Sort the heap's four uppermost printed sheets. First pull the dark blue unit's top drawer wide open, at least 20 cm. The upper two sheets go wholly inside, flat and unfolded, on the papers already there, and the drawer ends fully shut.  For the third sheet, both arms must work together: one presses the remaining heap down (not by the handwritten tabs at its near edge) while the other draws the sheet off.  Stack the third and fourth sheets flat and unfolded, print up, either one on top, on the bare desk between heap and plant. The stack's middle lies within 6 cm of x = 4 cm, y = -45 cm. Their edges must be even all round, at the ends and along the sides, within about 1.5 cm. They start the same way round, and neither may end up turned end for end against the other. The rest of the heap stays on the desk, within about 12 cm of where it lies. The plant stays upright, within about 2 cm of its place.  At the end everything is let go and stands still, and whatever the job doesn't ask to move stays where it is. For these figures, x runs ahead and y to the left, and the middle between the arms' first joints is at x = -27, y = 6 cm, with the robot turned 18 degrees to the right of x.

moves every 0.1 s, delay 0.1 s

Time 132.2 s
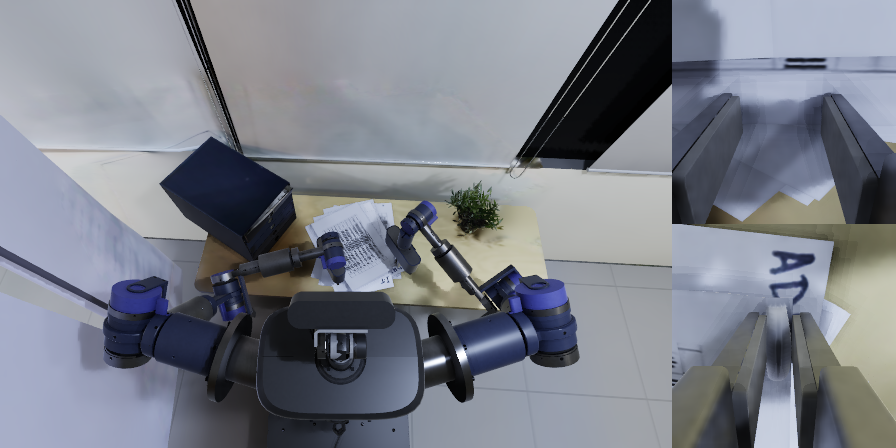C563 R556839383503600500550499413011e619792334 L494850377500600500545500411034e413781347

R500497500
R500497500
R500497500500501499490
R500497500
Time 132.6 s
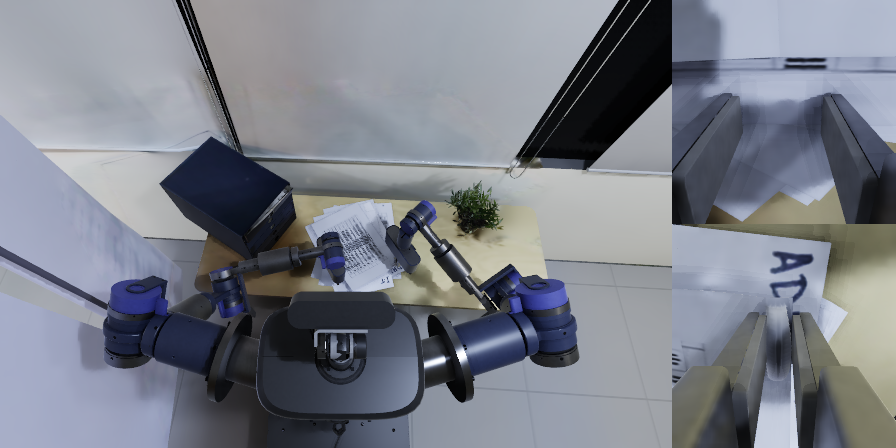C563 R556838383504600501549499413011e618792335 L494850377500600500545500411034e412780349

R500497501
R500497501501500499490 Le496497506
R500497500 Le496496507
R500498500
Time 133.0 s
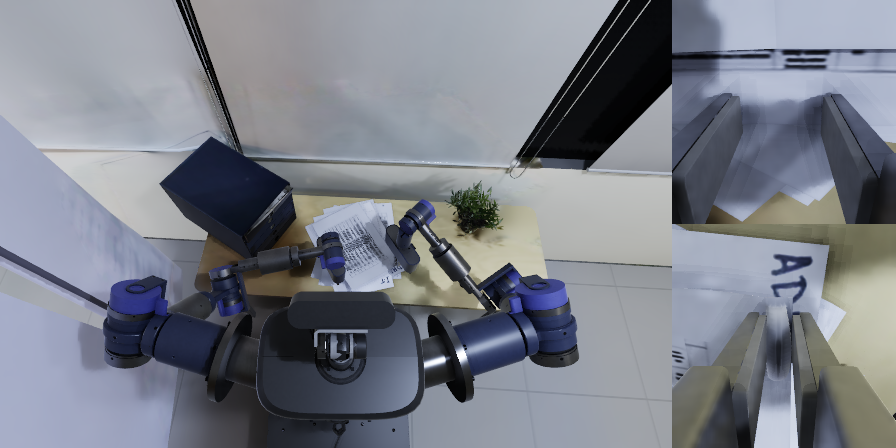C563 R556837383505600502549499413011e618792335 L494850377500600500545500411034e412779349

R500498500
R500497500
R500497500
R500498500501500499490
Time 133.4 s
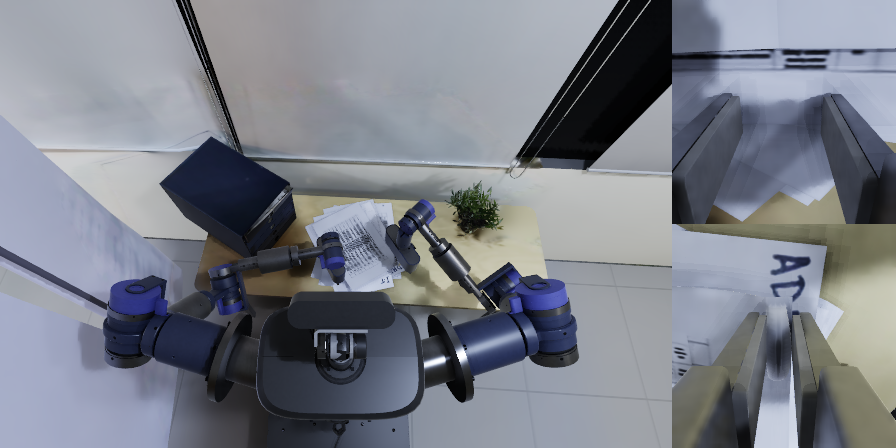C563 R556836383505600502549499413011e617792336 L494850377500600500545500411034e412779350

R500498500
hold
Le497498504
Le497498504
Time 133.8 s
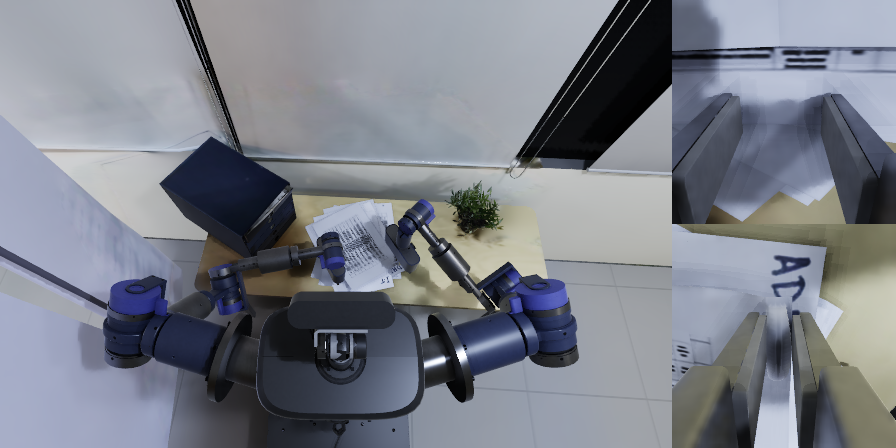C563 R556836383506600503549500413011e617792336 L494850377500600500545500411034e411779350

hold
hold
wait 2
R501500499e500501498
R506501498499501502490e502503491
